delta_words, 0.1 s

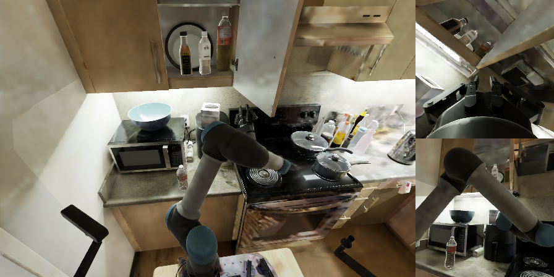R 204 427 894, -9 -64 77, 81 -49 -32, 30. Camera 935, 0 58 81, 100 0 0

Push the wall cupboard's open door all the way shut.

R right 30 up 22 away 10 tipaway 6 ccw 5 tipright 8 open 1
